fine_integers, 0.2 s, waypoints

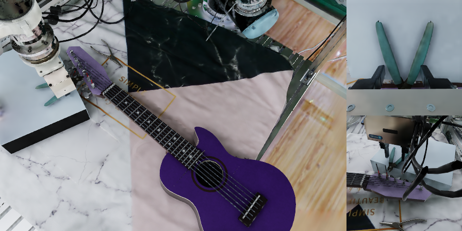R 605 -139 82, -6 2 -100, -33 -95 0, 51. Camera 795 335 758, -40 -24 -88, -61 79 6
60481,-13869,8217,-30872,5186,946,5080

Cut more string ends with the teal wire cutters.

60198,-13952,8177,-30869,5180,989,5033
